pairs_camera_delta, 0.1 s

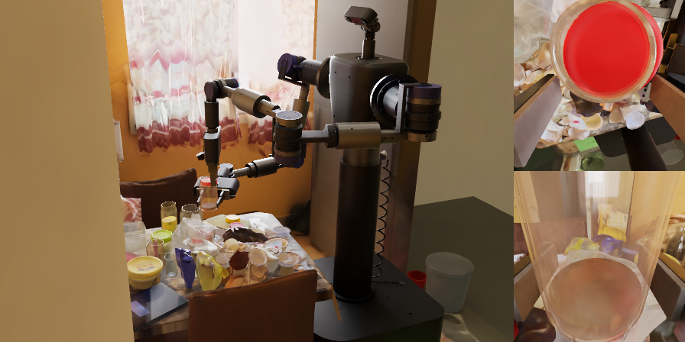R -169 113 1854, -15 41 -90, -99 -5 14, 60. L -147 26 1830, 1 93 36, 1 -36 93, 61. Camera 932, 0 -94 -34

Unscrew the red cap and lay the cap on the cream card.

R: position x=+2 y=+0 z=-1 rotation rx=-0.1 ry=-0.3 rz=-0.1 grip=-10 | L: position x=-1 y=-3 z=+6 rotation rx=-0.1 ry=-22.3 rz=-7.6 grip=-3
